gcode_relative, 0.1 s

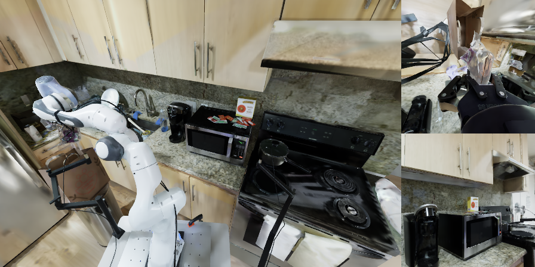R 416 670 400, 28 28 -92, 22 91 34, 50. Camera -406 -220 956, 82 7 -57, 8 -100 0

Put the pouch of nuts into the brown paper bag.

G91 G1 X-11.5 Y5.9 Z-5.2 A0.0 B0.0 C0.0 S10.6
